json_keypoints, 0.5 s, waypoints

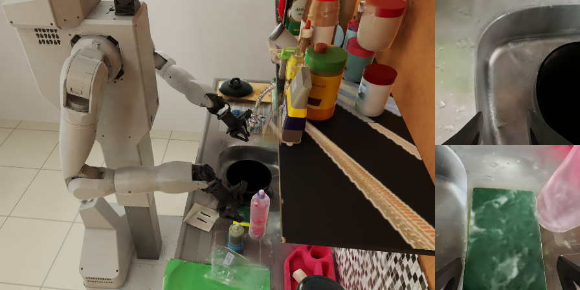R 490 -253 35, 69 -19 -70, -14 -98 13, 89. L 509 146 81, 69 -18 -70, -20 -98 6, 40. Base. Head 0 52. Camera 460 -1148 1144, -5 76 -65, 100 7 0
{"right": {"points": [407.7, -229.8, 119.3, 498.0, -199.0, 28.3, 482.6, -306.3, 42.4]}, "left": {"points": [426.1, 168.1, 164.9, 503.4, 116.5, 83.3, 515.4, 175.4, 79.6]}, "base": [0.0, 0.0, 0.000], "head": [0.000, 0.908]}

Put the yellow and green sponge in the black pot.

{"right": {"points": [417.3, -243.3, 111.6, 508.8, -203.9, 25.2, 493.7, -312.0, 29.0]}, "left": {"points": [393.9, 209.3, 168.3, 471.5, 160.7, 84.9, 484.8, 221.0, 85.0]}}
